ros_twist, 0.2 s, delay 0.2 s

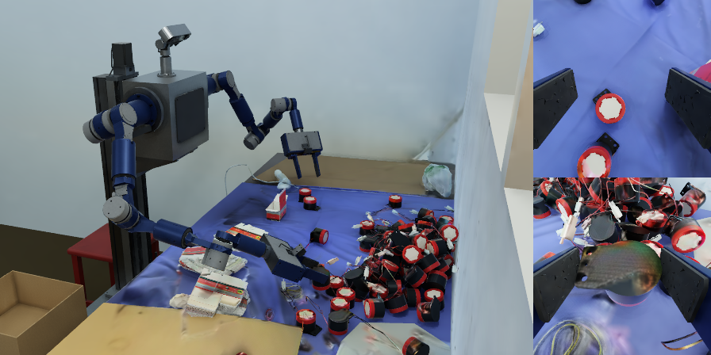R 664 -371 95, 69 53 -49, 59 -81 -4, 66. L 459 260 152, 38 -46 -80, -73 -68 5, 75. Camera 982 -1680 868, -32 88 -34, 94 34 0

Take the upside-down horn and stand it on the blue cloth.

right_twist: {linear: {x: -0.056, y: 0.224, z: 0.062}, angular: {x: 0.96, y: 0.90, z: -0.27}}
right_gripper: {position: 0.061}
left_twist: {linear: {x: 0.065, y: -0.146, z: 0.040}, angular: {x: -0.78, y: -0.25, z: -0.17}}
left_gripper: {position: 0.074}
